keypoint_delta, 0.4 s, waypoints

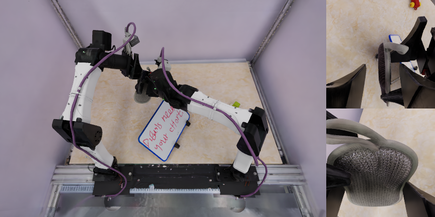R -105 590 452, -52 41 75, 80 55 26, 81. L -116 531 484, 79 52 32, 54 -33 -77, 50. Camera 861, -4 87 49, 100 4 0

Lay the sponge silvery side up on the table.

R500495503532516511466474490 L443485461504492506494506503
